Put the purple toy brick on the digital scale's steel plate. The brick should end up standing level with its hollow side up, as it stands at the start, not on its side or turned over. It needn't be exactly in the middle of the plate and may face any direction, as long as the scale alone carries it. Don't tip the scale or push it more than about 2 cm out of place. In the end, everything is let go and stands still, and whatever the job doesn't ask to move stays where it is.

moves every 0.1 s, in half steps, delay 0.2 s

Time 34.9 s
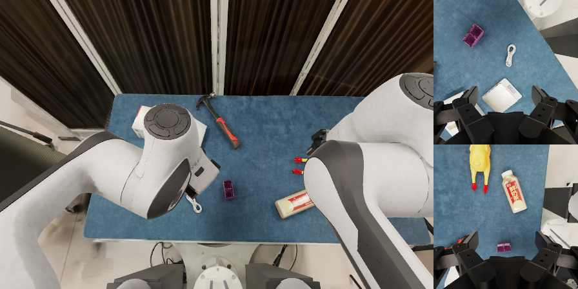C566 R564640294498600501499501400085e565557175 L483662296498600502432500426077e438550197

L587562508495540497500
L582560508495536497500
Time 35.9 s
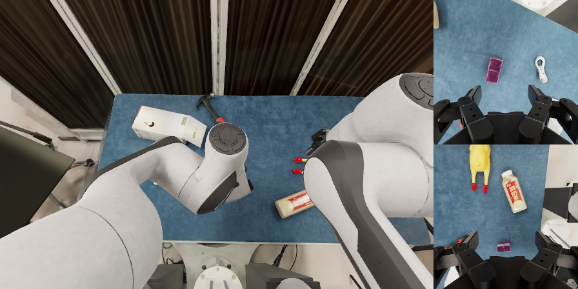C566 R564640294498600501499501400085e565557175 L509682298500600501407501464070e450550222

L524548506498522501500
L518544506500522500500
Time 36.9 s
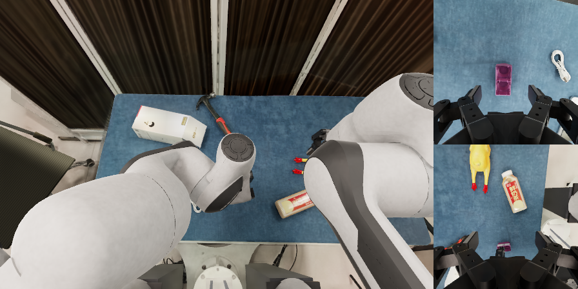C566 R564640294498600501499501400085e565557175 L514694298501600500401501484070e456554234

L510516502500506500500
L508512501
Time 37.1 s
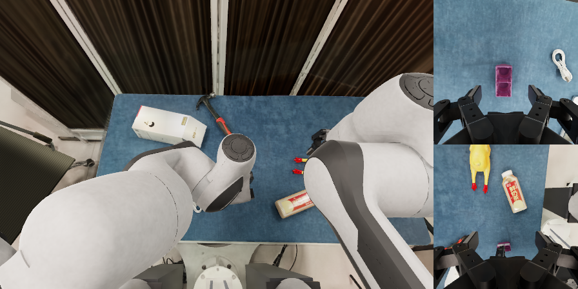C566 R564640294498600501499501400085e565557175 L514696298500600500401500485070e457554235

L508510501
L508510501
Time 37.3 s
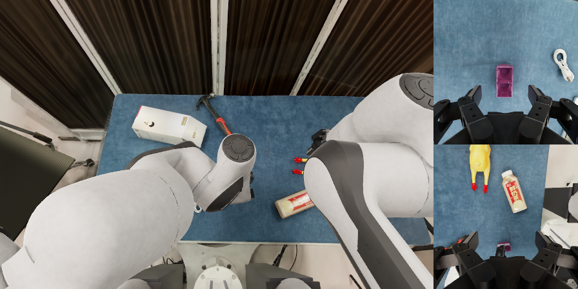C566 R564640294498600501499501400085e565557175 L514696298501600500401501486070e457554235

L507510502
L506508501
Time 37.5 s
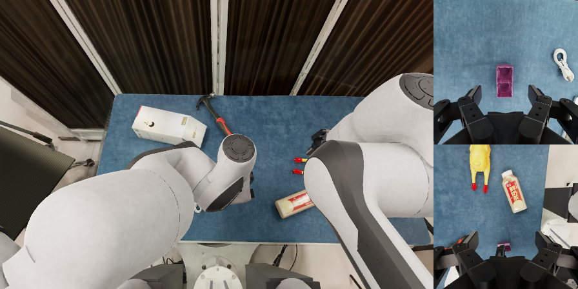C566 R564640294498600501499501400085e565557175 L515696298501600500401500486070e457555236

L503506500
hold
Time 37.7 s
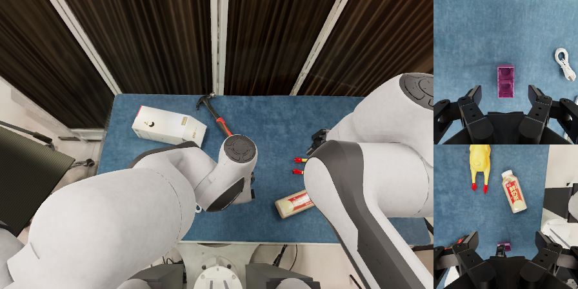C566 R564640294498600501499501400085e565557175 L515697298500600500401500487070e458555236

hold
hold
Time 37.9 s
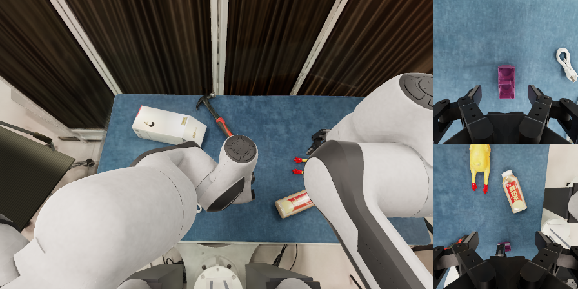C566 R564640294498600501499501400085e565557175 L516698299500600499401500488070e458555237

L497496500
L497496500
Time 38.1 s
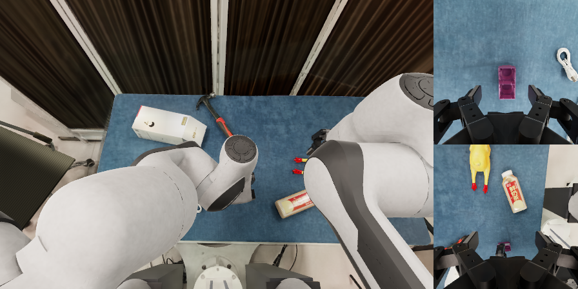C566 R564640294498600501499501400085e565557175 L516698299500600500401500488070e458555237

L497496500
L497496500
L497496500
L497496500
L494526499
L493556501
L492572499
L490580498
L493576498
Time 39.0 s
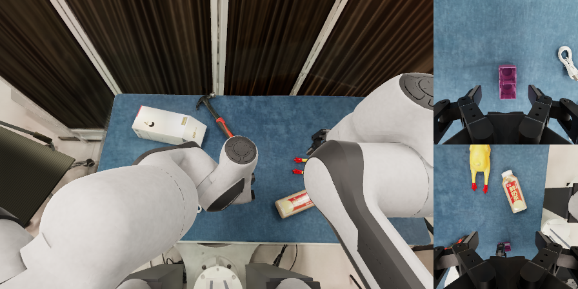C566 R564640294498600501499501400085e565557175 L516700299501600500401501490070e459556239

L496558498498494501490
L500540500501494502490
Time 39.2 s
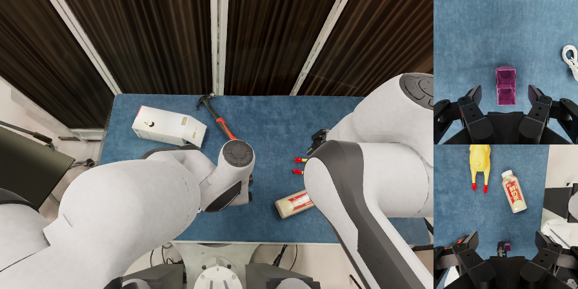C566 R564640294498600501499501400085e565557175 L515705299501600500400501490070e460558242

L503522503501494502460
L505512503501494502460
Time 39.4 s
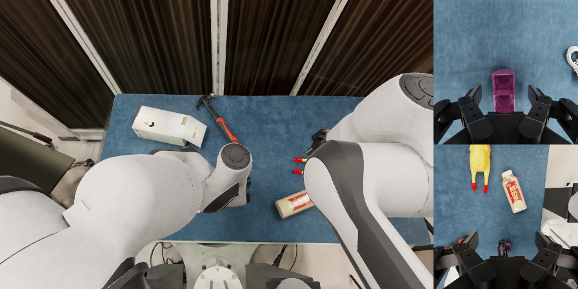C566 R564640294498600501499501400085e565557175 L514709298501600499400501491064e462560245

L504506505501494502460
L504506505501494502460
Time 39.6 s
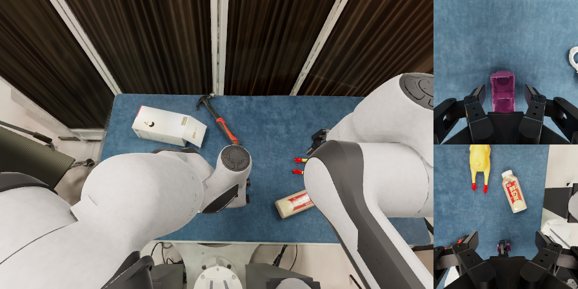C566 R564640294498600501499501400085e565557175 L514710298501600500400501491051e462560246

L501508504501494502471
L500508503501494502471
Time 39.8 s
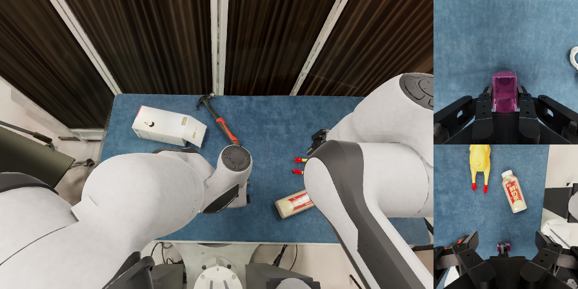C566 R564640294498600501499501400085e565557175 L515710298501600500400501491029e462560246

L500508503500494500471
L501508502
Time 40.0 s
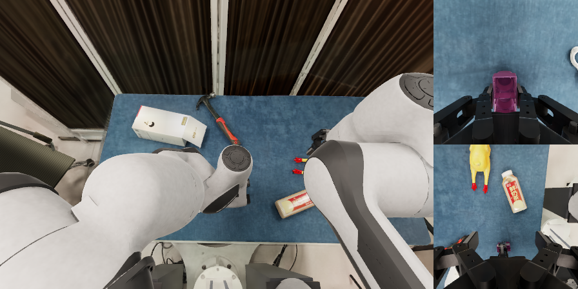C566 R564640294498600501499501400085e565557175 L515710298500600500401500490029e462560246

L501508502
L501508502
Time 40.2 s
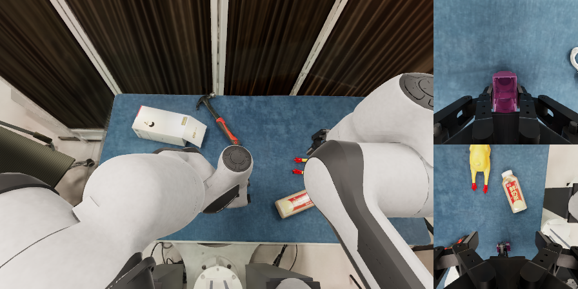C566 R564640294498600501499501400085e565557175 L515710299500600500401500489029e463560246

L501508502
L487462506
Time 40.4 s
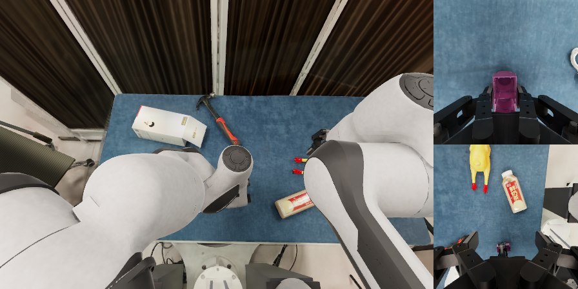C566 R564640294498600501499501400085e565557175 L514710299500600500401500488029e463560246

L472418513
L447406521
L422400525
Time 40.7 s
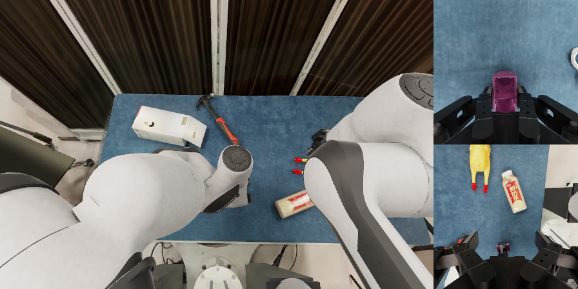C566 R564640294498600501499501400085e565557175 L514710299500600501401500487029e462560246

L406406521
L419430505
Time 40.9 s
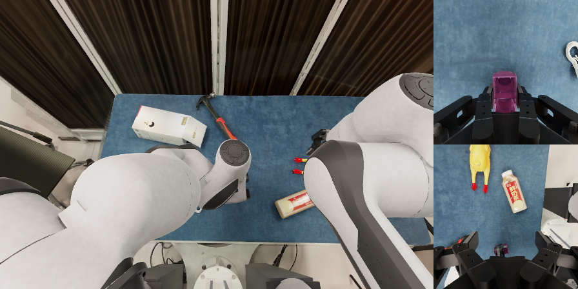C566 R564640294498600501499501400085e565557175 L512706302501600501401501486029e460559244

L413452499496504501472
L411466499496504501481
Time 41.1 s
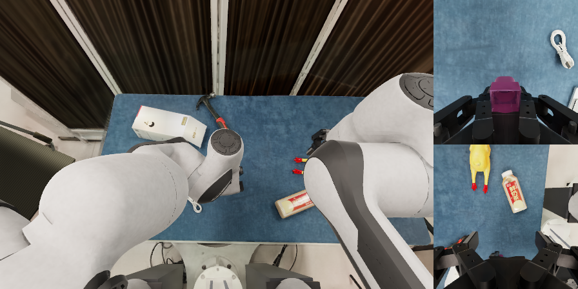C566 R564640294498600501499501400085e565557175 L507700307501600502401501486024e457556241

L402472504496504501491
L415474501
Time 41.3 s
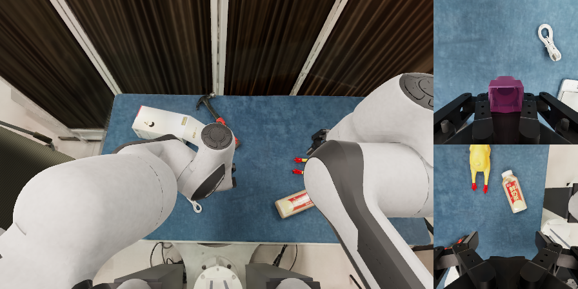C566 R564640294498600501499501400085e565557175 L502698308500600502401501486005e454555239

L412474503
L412474503
